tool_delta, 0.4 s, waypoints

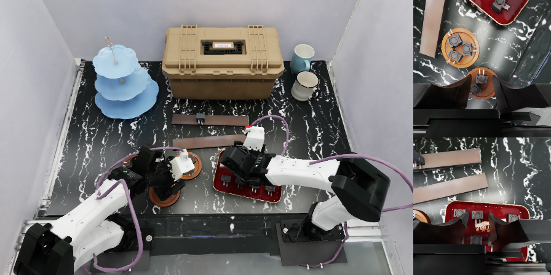R 140 893 421, 11 62 78, 99 -1 -14, 51. L -111 890 324, 57 77 27, 40 3 -92, 54. Camera 946, 0 87 49, 100 0 0

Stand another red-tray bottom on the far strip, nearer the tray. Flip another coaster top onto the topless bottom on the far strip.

R476499511500496501501 L481500515496491501501
